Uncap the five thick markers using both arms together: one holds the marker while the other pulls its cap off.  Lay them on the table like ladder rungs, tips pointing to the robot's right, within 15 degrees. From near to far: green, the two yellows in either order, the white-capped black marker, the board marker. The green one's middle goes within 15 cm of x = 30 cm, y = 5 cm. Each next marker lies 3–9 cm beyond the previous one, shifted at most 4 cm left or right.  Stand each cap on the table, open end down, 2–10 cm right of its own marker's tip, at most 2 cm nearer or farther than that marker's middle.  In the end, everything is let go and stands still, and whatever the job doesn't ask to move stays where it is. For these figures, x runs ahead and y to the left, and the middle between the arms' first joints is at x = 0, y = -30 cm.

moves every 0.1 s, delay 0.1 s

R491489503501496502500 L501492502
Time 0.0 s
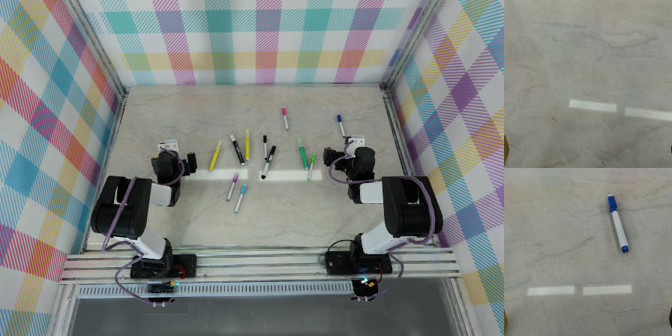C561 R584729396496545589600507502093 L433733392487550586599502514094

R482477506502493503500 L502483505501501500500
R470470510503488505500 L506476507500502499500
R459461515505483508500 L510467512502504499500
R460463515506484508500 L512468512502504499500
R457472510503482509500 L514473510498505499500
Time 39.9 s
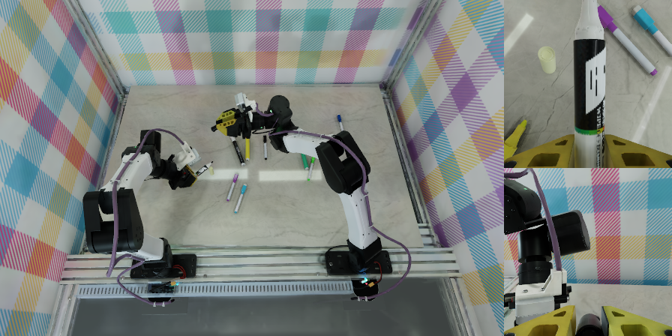C561 R473686393401493486486510598014 L454723368558579518549484414015

R468539539487517485490 L482499522496509509490
R472537534488516486490 L483501518496508508490
R473541532489516484490 L482502518496510509490
R475546531490516482490 L481503519495511510490
R479541526492513483490 L483504517495510509490
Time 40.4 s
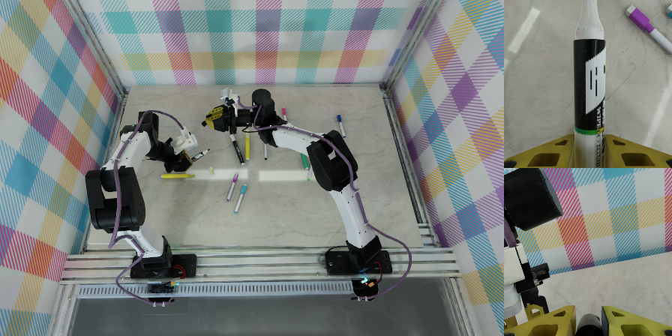C561 R464695403400504501502523597014 L450721379553584516543490410015

R482546523492513481490 L481507518495510509490
R484551521492514478490 L478509518494512510490
R488543516494511482490 L481509513494510508490
R491548512494511480490 L480512514493511509490
R493553511494511477490 L478514513492513509490
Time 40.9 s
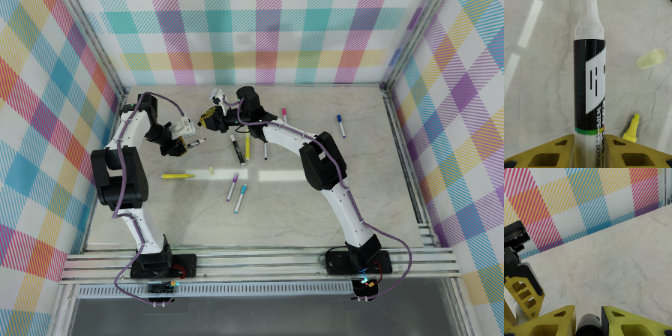C561 R458706411404524513520529594014 L444721392546588513534496406015

R495556510495511474490 L475517520492515510490
R499559507496511472490 L472522519492516511490
R505562501496509469490 L472526513490517511490
R510561498496508468490 L473528509490518511490
R516559494497507468490 L474532505489518510490
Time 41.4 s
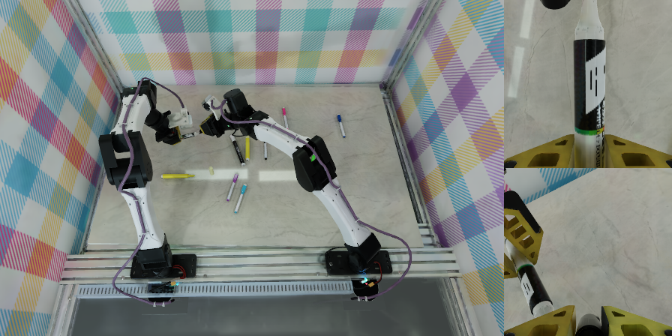C561 R456721415415549522538527589014 L437725406537593507519500402015

R521558491497506467490 L474535502488518509490
R526554488498505467490 L479539497489514507490
R527550487499503467490 L484542492491510505490
R525537489502502471490 L490539486491507504490
R520524493505501476490 L493537488493504503490
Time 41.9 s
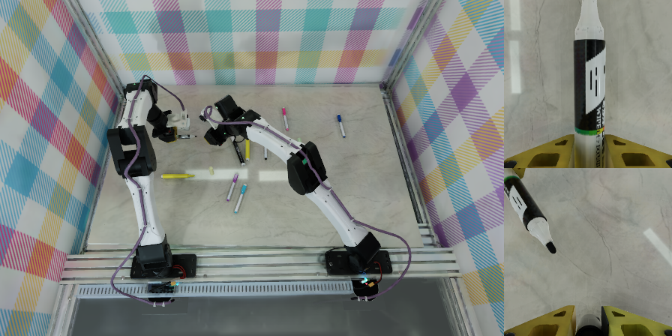C561 R462735413437574524550514585014 L431734412529596499504498400015

R511506499508501486490 L494536490493503502490
R502492506510501495490 L495534491494502502490
R498494508509501500490 L495531492494502502490
R495495509509501503490 L495529490494502502490
R494492508509500503490 L495527491494502501490
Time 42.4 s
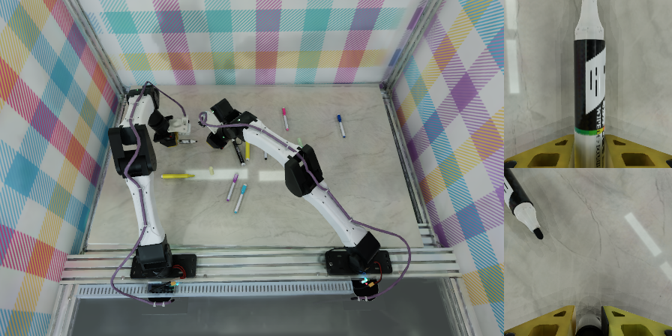C561 R464740412447580528552504585014 L430740411528596499502498400015

R493486508509500504490 L496526489493502501490
R496491505506500502490 L496526489493502501490
R499495502504500500490 L496527488492502501490
R502499499502500498490 L495528486491502502490
R504502497501500497490 L495528485491502502490
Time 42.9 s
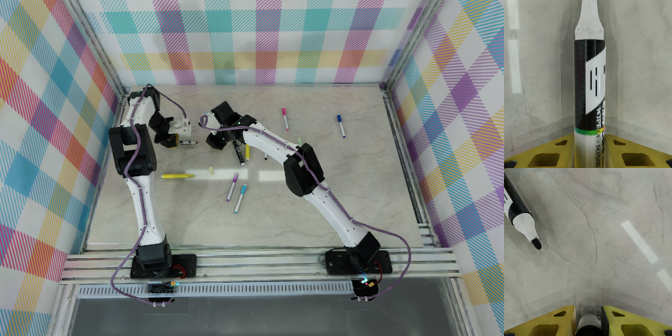C561 R463741414445577531552503586014 L430743412528596499502499400015

R504502497501500497523 L495526485491502502519
R504502497501501497523 L495523486492502502519
R504502497501500497518 L496521487492502501515
R502497499502500498500 L496520487492502501500
R501493500503500498500 L496520487492502501500
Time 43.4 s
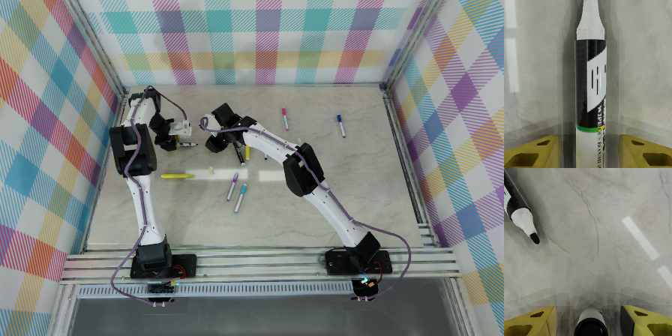C561 R464743413446579530552503586036 L430745411528596498502498400032

R501493500503500498500 L496520487492501501500
R503485499 L495505488493501501500
R505478498 L495490489494501501500
R508471497502500499500 L494475490495501501500
R507471497 L494477490495501501500
R512454496502500499500 L491474495495501501500
R516441495501500499500 L489471499495502501500
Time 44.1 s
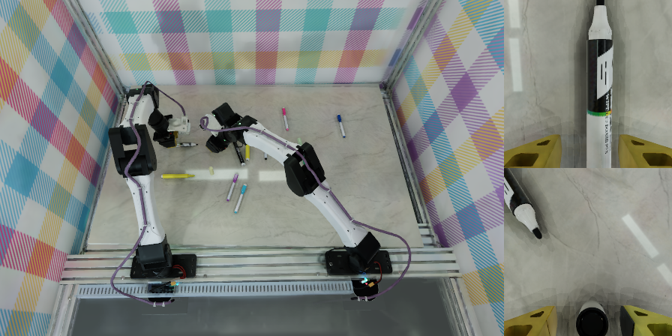C561 R465742412447579530552503586036 L429740413527596500502499400032

R521453489497500495500 L494469509498500502500
R522466488495500493500 L501483508496498502500
R522480488494500491500 L507499500492497502500
R519488490495500492500 L506511493489497501500
R521477487494501496521 L514503494491491504508
